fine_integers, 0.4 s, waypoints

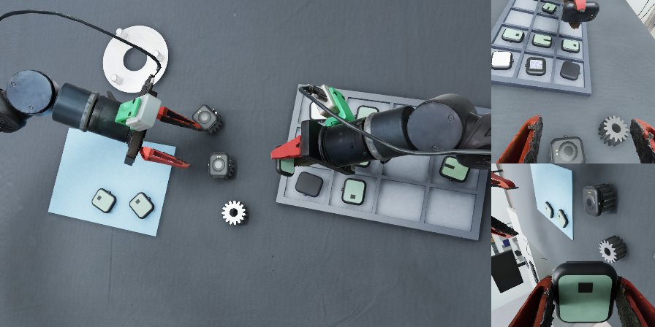R 411 -130 151, -6 84 -54, -12 -55 -83, 37. L 439 27 151, -28 -85 -45, -96 20 21, 58. Camera 298 -215 852, 15 21 -97, 0 -98 -21
41092,-13024,15050,-21462,970,1366,3660,43942,2683,15137,14212,-15361,6294,5797

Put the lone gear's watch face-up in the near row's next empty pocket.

38352,-22538,12666,-26944,1625,1135,2423,43591,1796,13977,17262,-20127,2741,5868
